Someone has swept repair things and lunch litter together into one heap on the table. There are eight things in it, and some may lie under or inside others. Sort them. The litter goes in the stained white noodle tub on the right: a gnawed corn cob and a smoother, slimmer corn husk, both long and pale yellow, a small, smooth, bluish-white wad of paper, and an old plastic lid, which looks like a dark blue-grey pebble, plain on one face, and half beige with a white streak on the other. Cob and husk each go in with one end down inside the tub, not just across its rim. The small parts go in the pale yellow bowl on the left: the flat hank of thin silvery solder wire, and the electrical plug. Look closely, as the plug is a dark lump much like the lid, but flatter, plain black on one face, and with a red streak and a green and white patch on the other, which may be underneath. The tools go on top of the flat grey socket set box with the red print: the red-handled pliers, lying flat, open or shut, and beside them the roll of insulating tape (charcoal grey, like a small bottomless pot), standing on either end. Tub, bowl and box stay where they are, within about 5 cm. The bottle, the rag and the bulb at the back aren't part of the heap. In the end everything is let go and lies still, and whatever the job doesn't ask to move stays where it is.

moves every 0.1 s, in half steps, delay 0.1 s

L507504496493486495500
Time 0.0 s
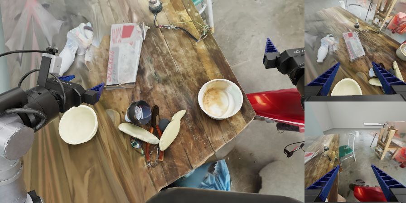C565 R562632347496527596600499504104e569653232 L425637329527560575594499467103e390635236

L515508493488474492500
L525508490488472492500
L525508490487470490500e489474524
L525508490487470490500e482462528
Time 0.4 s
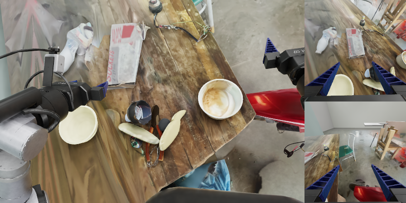C565 R562632347496527596600499504104e569653232 L429639328516566573599488490103e391634241

L520510489486470493500
L522510489485470491500
L524506491487470490500e504468546
L524506491487470490500e500460544
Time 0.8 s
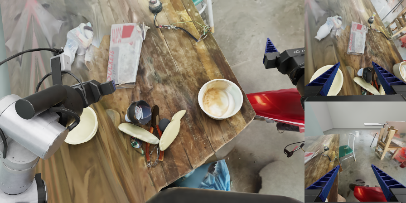C565 R562632347496527596600499504104e569653232 L433641326504573568597480516103e391627249

L520510489486470493500
L522510489485468491500
L521510491485468491500e489422540
L516510492485470491500
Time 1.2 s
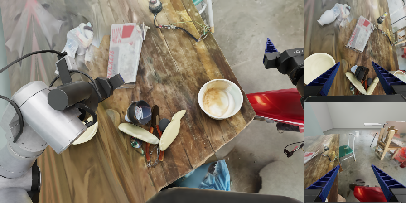C565 R562632347496527596600499504104e569653232 L437643323493580560588476542103e391617258

L518510490485470491500
L518510490485468491500e509438536
L516508492485468491500e514442533
L516508492485468491500
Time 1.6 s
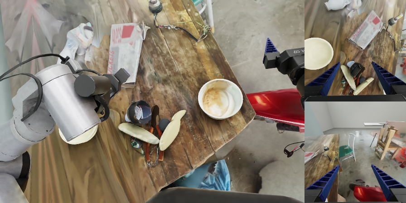C565 R562632347496527596600499504104e569653232 L441645321487587548573476564103e393605265

L519508492487468490500
L521510491487468490500
L518510490485468491500e522468524
L518510490484468490500e522472521
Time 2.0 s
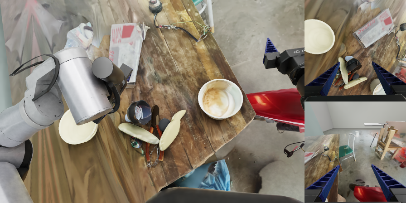C565 R562632347496527596600499504104e569653232 L446647318484592535553479582103e397600271

L519508492486466489500
L521510491486466489496
L521510491484468490500e520484515
L519508492485468491500e516480513
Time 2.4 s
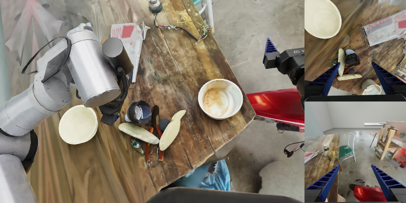C565 R562632347496527596600499504104e569653232 L450649316485597520529485594100e402597274

L519508492487466490500
L518510490487470490500
L515508493488476492500
L513504494491480492500e503474503
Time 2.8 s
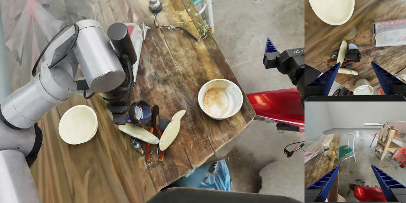C565 R562632347496527596600499504104e569653232 L454651315489599508507493600100e404595276

L507502496495488497500e496464498
L500502500497490500500
L507504496495488497500
L509504495493486495500
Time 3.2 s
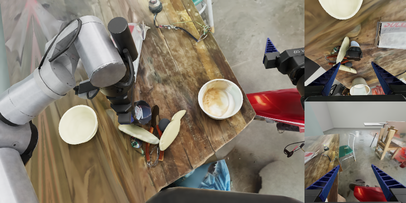C565 R562632347496527596600499504104e569653232 L455652314491600503498497600100e404591276

L509504495493484495500e500474500
L507504496493486495500e497466497
L498500501499494498500
hold
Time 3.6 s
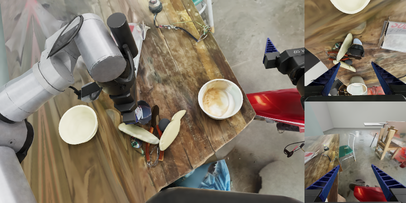C565 R562632347496527596600499504104e569653232 L457652313494600499489500599100e405589276

hold
hold
hold
L500502500498524501500
L500502500497548500500
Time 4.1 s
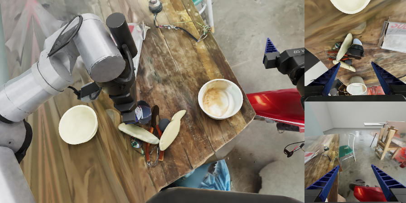C565 R562632347496527596600499504104e569653232 L457652313494600499497501600100e405588276

L500500500496570501500
L500498500496584501500e508484504
L501498502494594499500e508480504
L497498503494600499500
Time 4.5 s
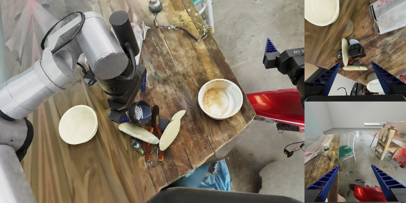C565 R562632347496527596600499504104e569653232 L457652313494600499557504582100e406587277

L498500501494602499500
L500500500494602499500
L500500503494602499500
L500500503494602499500e510484502
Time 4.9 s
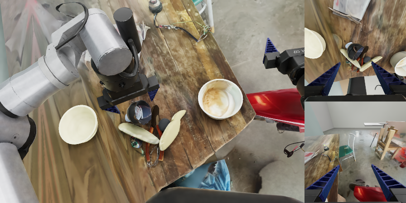C565 R562632347496527596600499504104e569653232 L457652312494600500600506506100e408586278

L500498503497602500500e507480502
L498498504497602500500
L498500501496602501500
L500500500496600501500
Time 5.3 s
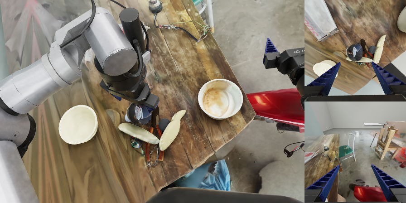C565 R562632347496527596600499504104e569653232 L456652312495600501575504434100e409584279

L500498500494588499500
L500498500496574498500e500484497
L501500502497558500500e499480496
L498500501498548501500
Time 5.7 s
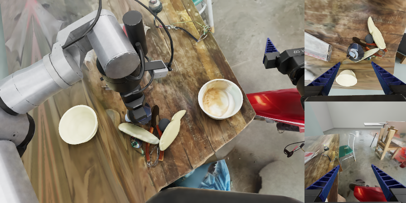C565 R562632347496527596600499504104e569653232 L456652313496600500536502407100e411583279

L504502499498538510500
L507504499497528515500
L508502501499516511500
L503502503500514510500e526476507
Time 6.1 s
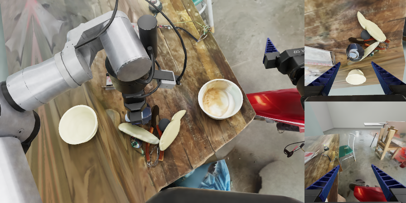C565 R562632347496527596600499504104e569653232 L457653312489599500514501401100e415581281

L505504503499522514500e535470508
L505502503500516513500
L506502501499514511500
L504502502499518514500
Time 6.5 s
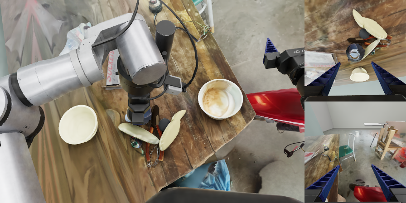C565 R562632347496527596600499504104e569653232 L458653312480598501501501400100e420578282

L504500502499510508500e521484504
Le506484498
L497498505
hold
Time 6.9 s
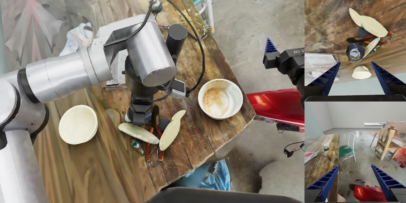C565 R562632347496527596600499504104e569653232 L459654313476597501497501400100e423577283

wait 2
L493526501
L486554501
L482560497
L486552496
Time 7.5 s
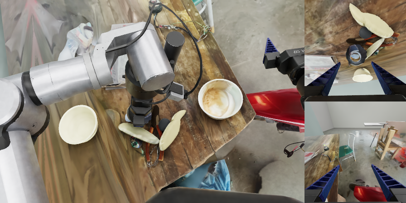C565 R562632347496527596600499504104e569653232 L456663313477597502497501400100e422581283

L487546497
L487544497
L493526498500500500460e497502500
L500508497500500500460e502494499
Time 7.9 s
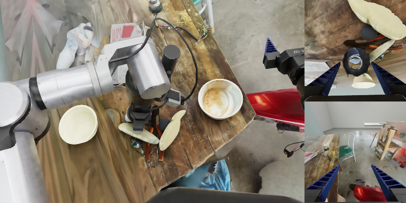C565 R562632347496527596600499504104e569653232 L454670313477597501497501400086e421584283

L502498499500502500460
L502498499500502500460
L502500499500500500460
L500500500500500500460
